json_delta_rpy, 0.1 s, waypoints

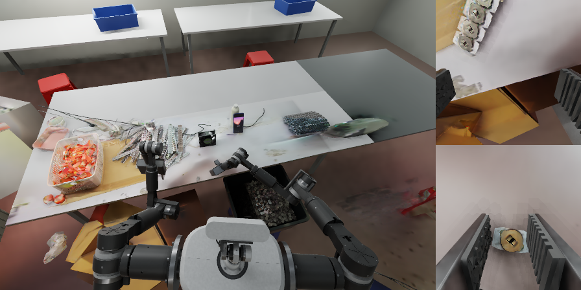R 601 73 20, 39 31 -86, 62 -79 0, 27. L 485 429 86, -2 -1 -100, -1 -100 1, 80. Camera -119 50 1163, 63 2 -78, 5 -100 2

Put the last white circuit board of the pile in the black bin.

{"right": {"position": {"x": 0.0, "y": -0.7, "z": -2.8}, "rotation": {"roll": -0.4, "pitch": 0.4, "yaw": -0.3}, "grip": 0.26}, "left": {"position": {"x": 0.0, "y": 0.2, "z": 0.0}, "rotation": {"roll": 0.0, "pitch": 0.0, "yaw": 0.1}}}
